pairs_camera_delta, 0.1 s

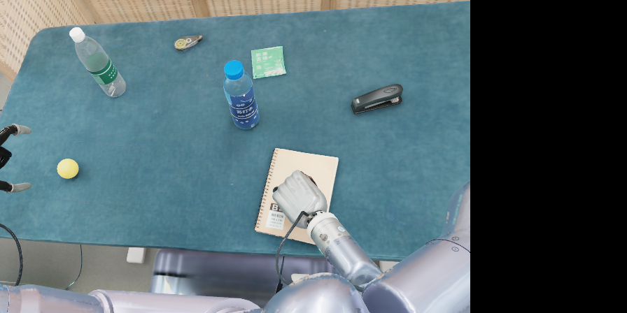R 141 109 835, 15 45 88, -67 -61 42, 72, tips -25 85 124, -36 151 133, -33 84 76, -47 88 63, -61 83 52. L -422 6 784, 64 -2 77, 4 -100 -6, 96, tips 5 77 133, 17 163 142, 24 80 83, 42 84 81, 55 82 65. Camera 858, -16 -45 -88

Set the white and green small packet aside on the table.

R: position x=+30 y=-23 z=-4 rotation rx=+0.8 ry=+1.6 rz=+2.1 grip=-7 thumb thumb_x=+0 thumb_y=-1 thumb_z=+0 index index_x=+0 index_y=+1 index_z=+0 | L: index index_x=+0 index_y=+0 index_z=+0
